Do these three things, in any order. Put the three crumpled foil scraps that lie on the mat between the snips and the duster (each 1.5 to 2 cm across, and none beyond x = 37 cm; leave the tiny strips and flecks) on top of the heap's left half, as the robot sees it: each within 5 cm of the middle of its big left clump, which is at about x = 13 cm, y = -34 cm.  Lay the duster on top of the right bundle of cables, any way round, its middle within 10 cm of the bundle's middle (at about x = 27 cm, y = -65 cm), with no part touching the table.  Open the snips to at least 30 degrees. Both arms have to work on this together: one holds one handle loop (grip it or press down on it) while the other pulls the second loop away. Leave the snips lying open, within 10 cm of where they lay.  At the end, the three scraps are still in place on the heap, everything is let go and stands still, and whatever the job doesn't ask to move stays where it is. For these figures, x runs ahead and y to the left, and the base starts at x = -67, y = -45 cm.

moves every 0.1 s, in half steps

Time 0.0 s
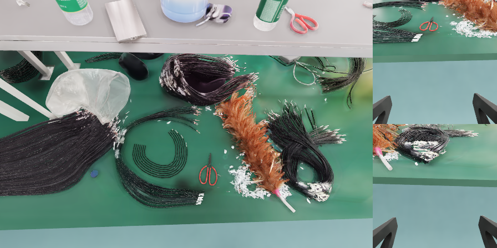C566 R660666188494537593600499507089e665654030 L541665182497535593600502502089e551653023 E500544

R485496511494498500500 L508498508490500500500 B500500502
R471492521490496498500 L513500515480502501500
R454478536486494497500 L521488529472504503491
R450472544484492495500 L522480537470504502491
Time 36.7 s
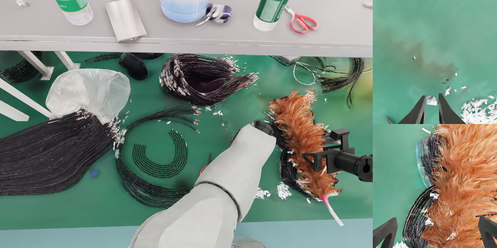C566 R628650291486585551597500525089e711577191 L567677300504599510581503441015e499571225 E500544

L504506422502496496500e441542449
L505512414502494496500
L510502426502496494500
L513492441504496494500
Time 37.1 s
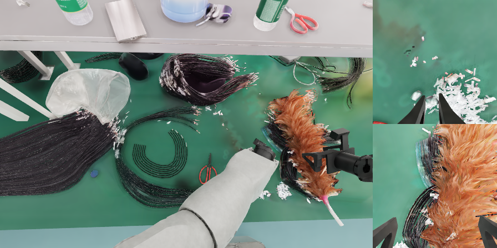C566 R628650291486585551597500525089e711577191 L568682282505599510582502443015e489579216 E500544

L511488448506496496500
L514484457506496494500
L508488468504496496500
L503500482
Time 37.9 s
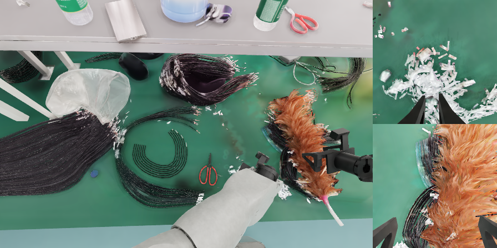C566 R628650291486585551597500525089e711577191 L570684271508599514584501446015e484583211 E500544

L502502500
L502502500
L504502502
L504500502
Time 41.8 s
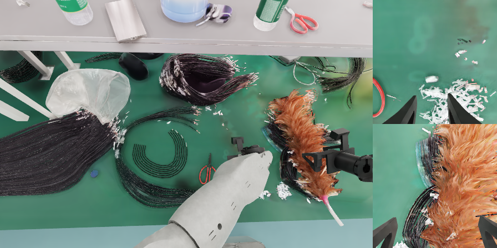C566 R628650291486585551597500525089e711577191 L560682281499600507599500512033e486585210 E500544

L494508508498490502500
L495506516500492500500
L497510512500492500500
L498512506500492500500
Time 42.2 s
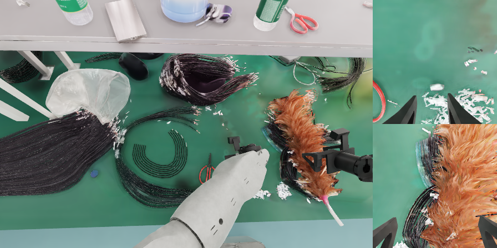C566 R628650291486585551597500525089e711577191 L558683284498600507598501517033e488585211 E500544

L500512504500492500500
L500512504498492500500
L500512500e513514491
L502508498e509512490
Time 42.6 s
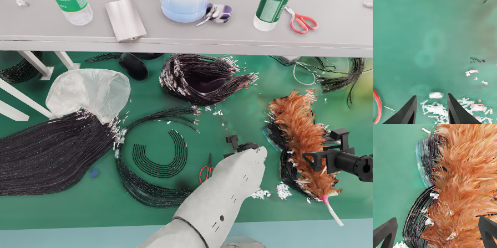C566 R628650291486585551597500525089e711577191 L558685285498600506598501522033e490586211 E500544

L502504496
L500502494
L498502496
hold
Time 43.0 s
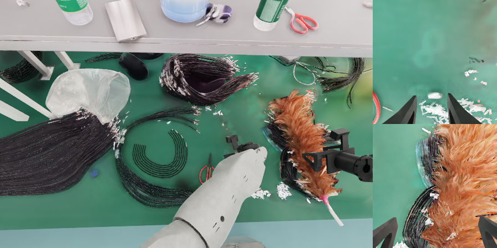C566 R628650291486585551597500525089e711577191 L558685285498600506598500522033e490587210 E500544

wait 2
L502508494
L505514490
L507516488
L509516488
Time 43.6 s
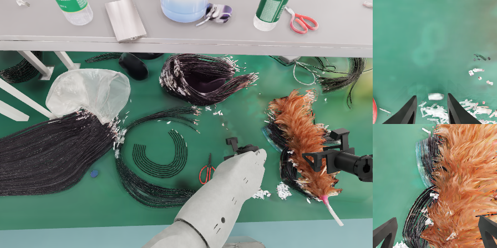C566 R628650291486585551597500525089e711577191 L559688283498600506598501522033e491588210 E500544

L506508496e509514488
L502508500e511516487
L502514496
L500516494
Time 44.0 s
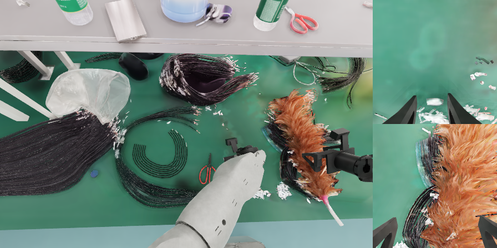C566 R628650291486585551597500525089e711577191 L559690284498600506598501522033e492591208 E500544

L504510496
L504506498
L504506498
L504504496
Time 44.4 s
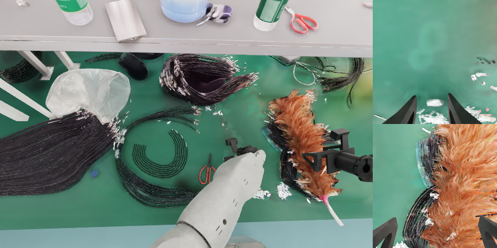C566 R628650291486585551597500526089e711577191 L559690284497600506598501521034e493591208 E500544

L504504496
L502506496
L504506496
L504504496
L504504496
L502498498
L500490498
L502490498
L506494498
L502502500
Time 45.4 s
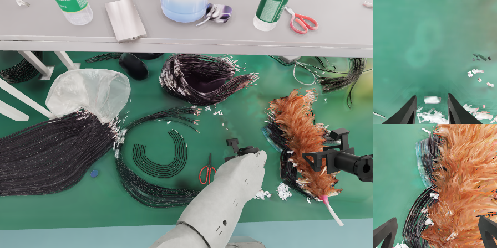C566 R628650291486585551597500526089e711577191 L560689283498600506598501521034e493591208 E500544

L500508500
L500510500
L500508498
L502506498e506508492
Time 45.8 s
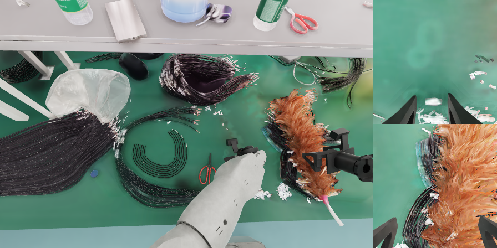C566 R628650291486585551597500526089e711577191 L559690283498600506598501521034e493591208 E500544

L500504498
L500508496
L500506498
L500504498
L500504498
L500506498
L500504498
L500504498
L500504498500498500495
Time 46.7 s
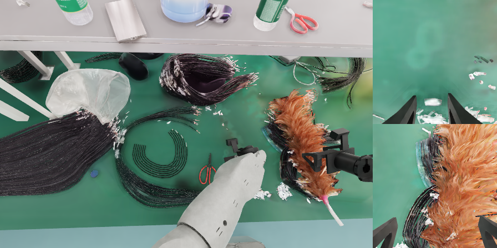C566 R628650291486585551597500526089e711577191 L559690283498600506598501522033e493592207 E500544

L500504498500498498495
L502504498500498498490
L502504496500500498490
L502504496500500498490
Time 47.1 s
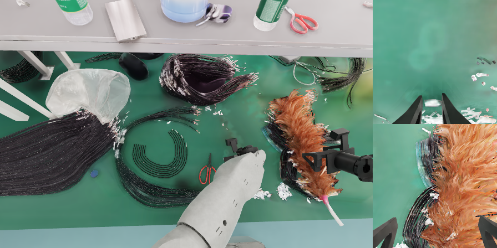C566 R628650291486585551597500526089e711577191 L559690284497600505598502522020e493592207 E500544

L504504496500500498490
L506504496500500498491
L506504496500500498492
L506504496500500498495
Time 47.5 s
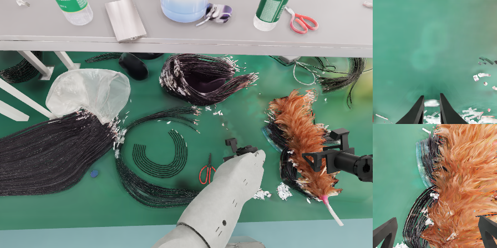C566 R628650291486585551597500526089e711577191 L558690283497600505598502522017e493592207 E500544

L508504496500500498495
L497484510500498498505
L489462519
L491442516502504498500
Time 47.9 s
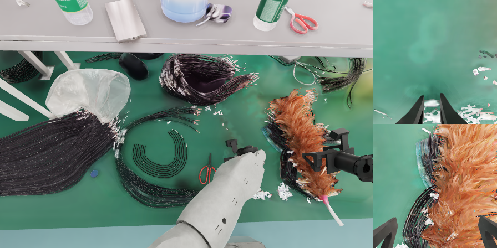C566 R628650291486585551597500526089e711577191 L559689282498600503598502521017e492589209 E500544

L495426516506506498500
L518438505512518499500
L539462488514532499500
L546486470512538501500
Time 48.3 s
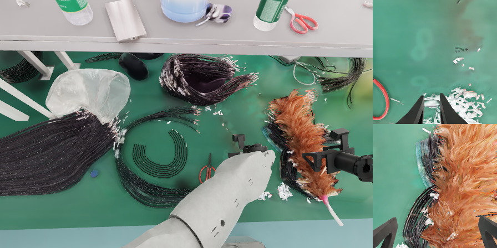C566 R628650291486585551597500526089e711577191 L561679283498599512600501507017e486582213 E500544

L548502455508534500500e499516484
L533498474508524500500e499518482
L523508483504512496500
L513522483500510498500
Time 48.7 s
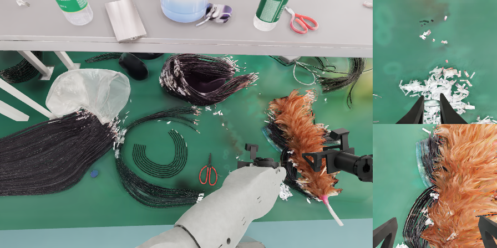C566 R628650291486585551597500526089e711577191 L568681277501599516600500491017e486585210 E500544

L506518494502508500500
L506514496
L510510495502504500500
L510512495502506500500
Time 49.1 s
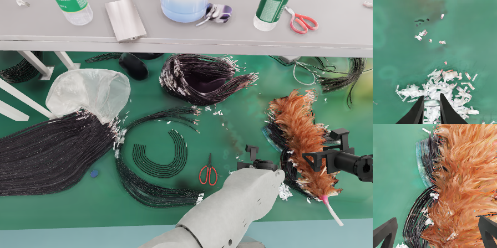C566 R628650291486585551597500526089e711577191 L569683277501598517599501487017e487585210 E500544

L508512494
L508512496502504500500e507512490
L508506496e505512490
L506506492
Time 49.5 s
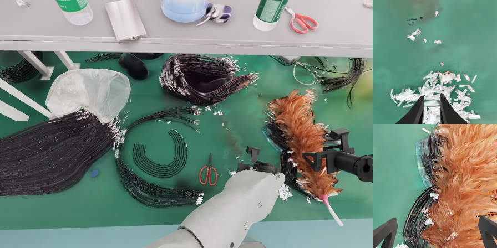C566 R628650291486585551597500526089e711577191 L570686276501598519599502485017e488587209 E500544

L504500496
hold
L502496500
L502496502
L502496500
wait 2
L500498502500500500514
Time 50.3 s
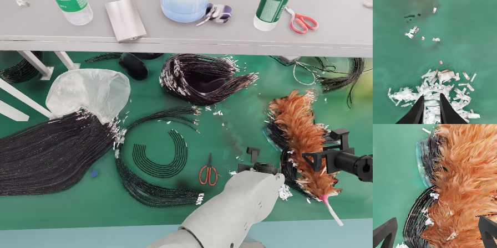C566 R628650291486585551597500526089e711577191 L570686276501598518599502484019e488587209 E500544

L500498500500500500513
L500498500500500500510
hold
hold
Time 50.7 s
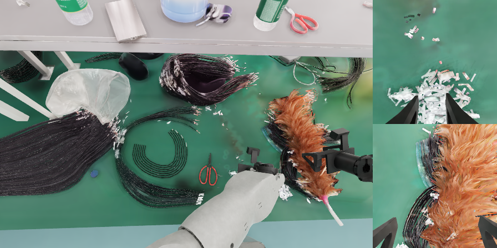C566 R628650291486585551597500526089e711578191 L570686276501598518599502484030e488587209 E500544

hold
hold
R470502492496502504482 L500484502
R441506483489506509482 L500470502498502498500
R449506485492504508489 L500476502
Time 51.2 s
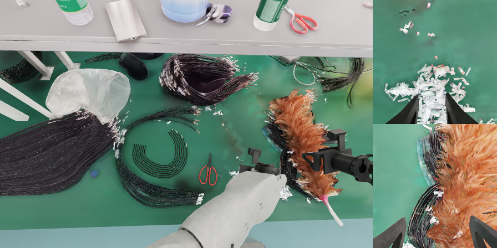C566 R626651290487586549597502522069e710579192 L571685274502599517599501484030e488587209 E500544

R437506483491500510472 L486480503500500496500
R435508481489504511472 L472482501500500494500
R427510480485506511483 L462484496498500494500
R445508485492504508500 L470488500
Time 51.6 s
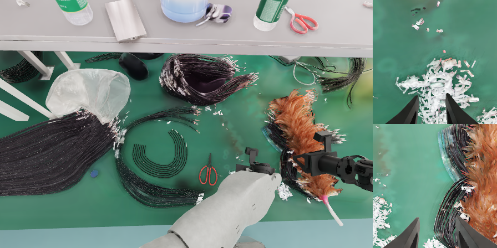C566 R612653286482589542597511520040e703584195 L567682274506599516599497483030e482585207 E500544

R441506485491502510477 L464492498498500494495
R439510483489504511476 L454494494499502488495
R431512482487506511486 L441494489497502484493
R447508485492504508500 L442498495498498494500
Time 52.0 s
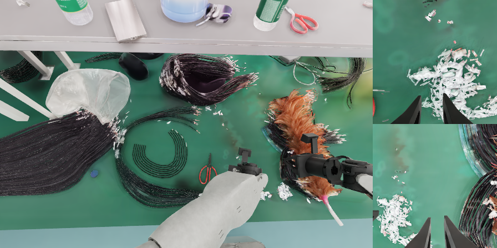C566 R601655284477590537597518516015e697589196 L560681272515598514597487482022e474582204 E500544

R441510483492504508492 L442500497498498494492
R437514483489506509491 L448498491499500488494
R427518482487506511500 L445494487497502484500
R447512485492502508500 L446498493498500494500
